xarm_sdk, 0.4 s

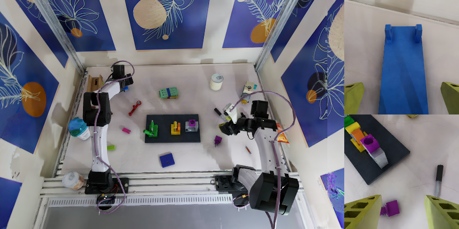R 252 -256 147, 49 52 -70, 73 -68 0, 49. L 626 312 36, 70 23 -67, 32 -95 1, 92. Camera -169 -15 949, 51 1 -86, -2 -100 -2
right.set_servo_cartesian([251.9, -256.4, 146.5, 179.8, -45.9, 47.2])
right.set_gripper_position(446)
left.set_servo_cartesian([626.0, 312.3, 36.1, 179.5, -47.7, 19.1])
left.set_gripper_position(840)

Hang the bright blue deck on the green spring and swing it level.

right.set_servo_cartesian([251.3, -256.3, 146.2, 180.1, -45.8, 47.0])
right.set_gripper_position(450)
left.set_servo_cartesian([636.3, 315.7, 20.8, 179.7, -46.8, 18.2])
left.set_gripper_position(849)
